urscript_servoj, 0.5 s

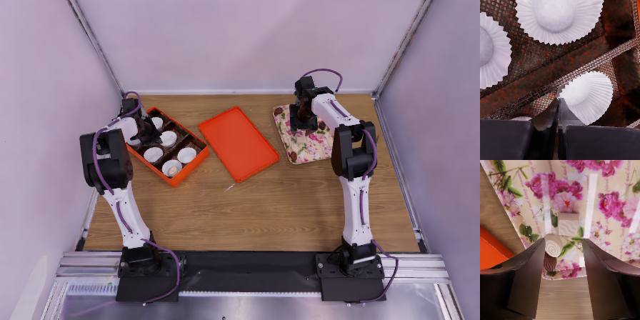R joints 12 132 113 -51 4 11, 489 -199 64, 35 0 -94, 1 -100 0, 45. L joints 10 119 81 -21 9 -21, 470 356 39, 53 -6 -85, 40 -86 32, 2. Camera -192 11 952, 53 2 -85, 1 -100 -2
servoj([0.2142, 2.3059, 1.9665, -0.8833, 0.0710, 0.1960]) # right
rq_move(122) # right
servoj([0.1768, 2.0779, 1.4083, -0.3687, 0.1532, -0.3672]) # left
rq_move(250) # left

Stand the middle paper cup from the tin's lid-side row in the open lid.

rq_move(120) # right
servoj([0.0699, 1.9165, 1.6714, -0.7613, 0.0893, -0.4656]) # left
rq_move(253) # left
